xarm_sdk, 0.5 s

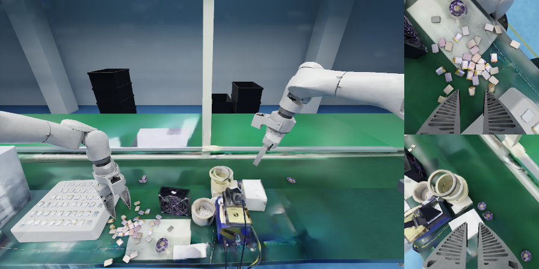R 470 -220 218, 15 22 -96, 82 -57 0, 23. L 346 369 49, -7 -8 -99, -76 65 0, 52. Base. Camera -123 27 652, 89 0 -46, 0 -100 0
right.set_servo_cartesian([469.8, -220.4, 217.7, 180.0, -15.3, 55.1])
right.set_gripper_position(166)
left.set_servo_cartesian([346.1, 369.4, 49.2, -179.9, -6.3, -130.9])
left.set_gripper_position(367)
base.move(0.0, 0.0, 0.0)

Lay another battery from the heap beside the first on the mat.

right.set_servo_cartesian([469.6, -220.5, 217.8, 180.0, -15.4, 55.1])
right.set_gripper_position(165)
left.set_servo_cartesian([345.6, 367.8, 36.5, -179.9, -6.3, -130.7])
left.set_gripper_position(318)
base.move(-0.1, 0.0, 0.0)
